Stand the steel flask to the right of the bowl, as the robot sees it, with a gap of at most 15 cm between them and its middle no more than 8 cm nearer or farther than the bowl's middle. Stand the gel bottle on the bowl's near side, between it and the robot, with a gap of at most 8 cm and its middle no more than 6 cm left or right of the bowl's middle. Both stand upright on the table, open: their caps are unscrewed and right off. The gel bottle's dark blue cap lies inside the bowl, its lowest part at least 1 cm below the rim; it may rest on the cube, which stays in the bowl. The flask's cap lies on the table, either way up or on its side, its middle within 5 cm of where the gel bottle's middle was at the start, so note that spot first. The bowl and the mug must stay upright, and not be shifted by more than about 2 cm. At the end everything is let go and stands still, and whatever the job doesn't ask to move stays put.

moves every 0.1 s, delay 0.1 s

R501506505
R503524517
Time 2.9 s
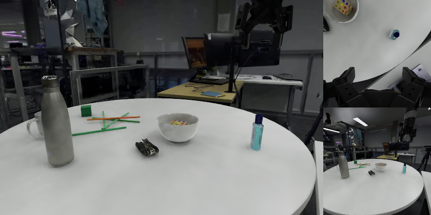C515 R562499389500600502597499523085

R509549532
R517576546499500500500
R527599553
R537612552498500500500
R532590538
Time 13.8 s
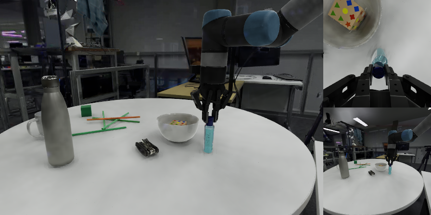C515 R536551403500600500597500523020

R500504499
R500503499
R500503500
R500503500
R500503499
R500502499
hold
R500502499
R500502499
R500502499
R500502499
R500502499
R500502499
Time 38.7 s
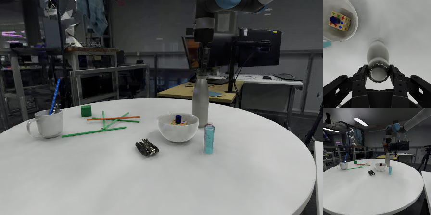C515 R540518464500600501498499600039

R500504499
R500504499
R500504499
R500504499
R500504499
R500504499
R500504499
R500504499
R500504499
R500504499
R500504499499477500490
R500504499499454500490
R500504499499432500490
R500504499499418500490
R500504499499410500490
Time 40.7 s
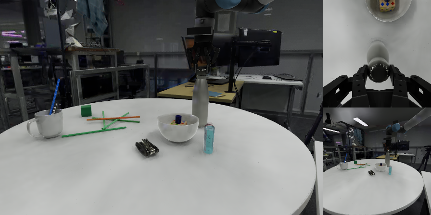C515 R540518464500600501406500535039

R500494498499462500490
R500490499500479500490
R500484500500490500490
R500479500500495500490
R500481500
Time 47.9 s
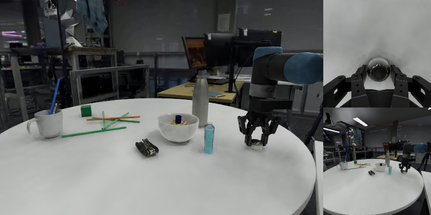C515 R578574409500600499400500494051

R499476502501500500516
R499476502
R499475502
R499475502
R500474502
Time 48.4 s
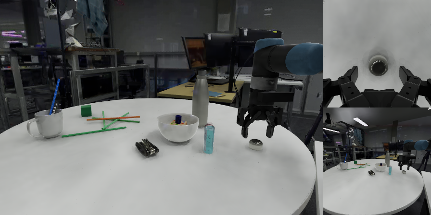C515 R577568409500600500400500494074

R500473502
R500475502
R500480502
R500486502
R500491502
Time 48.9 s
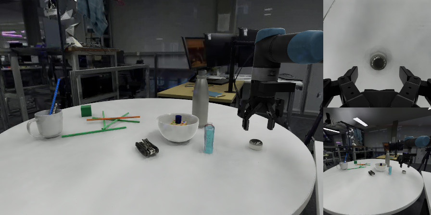C515 R577561409500600500400500494074

R500494502
R500496502
R500497502
R500498502
hold
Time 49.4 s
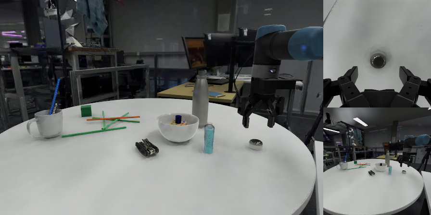C515 R577559409500600500400500494074

hold
hold
hold
hold
hold
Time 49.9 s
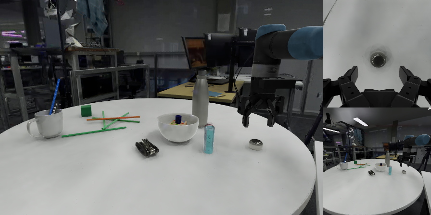C515 R577559409500600500400500494074

hold
hold
hold
hold
hold
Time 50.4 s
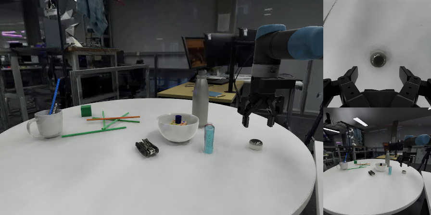C515 R577559409500600500400500494074

hold
hold
hold
hold
hold
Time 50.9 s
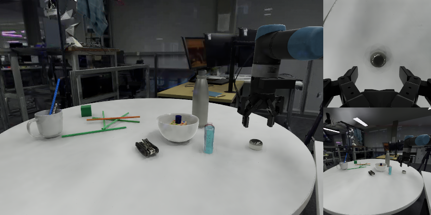C515 R577559409500600500400500494074

done
